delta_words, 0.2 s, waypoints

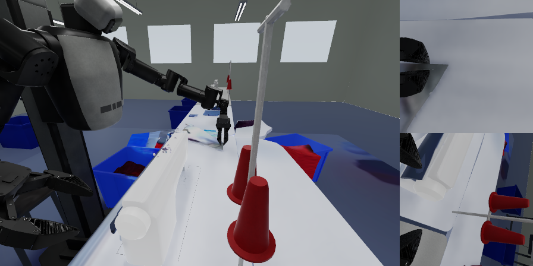R -207 256 254, 79 56 25, 31 -2 -95, 92. L 139 455 998, 0 100 0, -99 0 14, 9. Camera 496, 0 36 93, 100 0 0

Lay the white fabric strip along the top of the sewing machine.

L right 1 up 8 near 6 tipnear 2 close 9
